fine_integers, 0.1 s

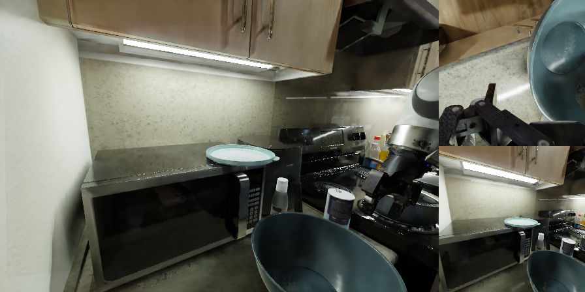R 348 -46 193, 6 26 -97, 23 94 26, 87. Camera 180 481 440, 87 -43 -22, -44 -90 3
34783,-4602,19324,3707,30666,4091,8740

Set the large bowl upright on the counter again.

34757,-4591,19298,3708,30672,4093,8722
